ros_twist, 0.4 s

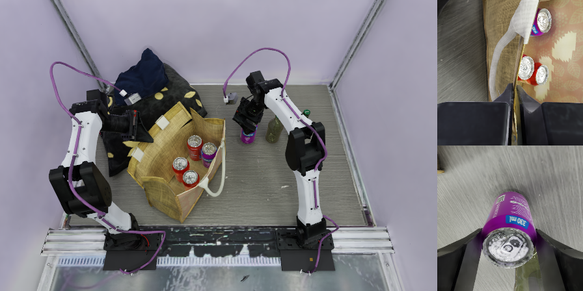R 436 -124 100, 12 37 -92, 93 -36 -2, 66. L 306 242 210, 27 -75 -60, -42 -66 63, 4. Camera -175 -2 971, 51 0 -86, 0 -100 0

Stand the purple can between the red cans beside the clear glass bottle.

right_twist: {linear: {x: 0.003, y: 0.000, z: 0.003}, angular: {x: 0.00, y: 0.00, z: 0.00}}
right_gripper: {position: 0.078}
left_twist: {linear: {x: 0.000, y: 0.000, z: 0.000}, angular: {x: -0.01, y: 0.00, z: 0.00}}
left_gripper: {position: 0.000}
